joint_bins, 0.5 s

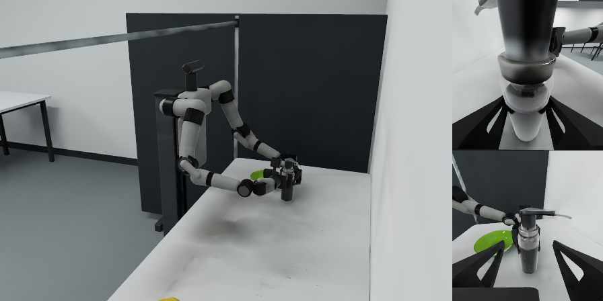R joints -2 30 -4 -92 29 -6 -78, 537 -106 162, 16 99 0, 99 -16 -1, 89. L joints -15 8 -16 -63 10 -17 -78, 549 -41 92, -2 -99 -10, -100 2 0, 58. Torso joints 613. Base. Camera 890 -1789 898, -33 88 -34, 94 35 0

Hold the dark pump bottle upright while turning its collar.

126 122 118 125 120 128 142 255 128 128 128 128 128 128 128 49 128 128 128 128
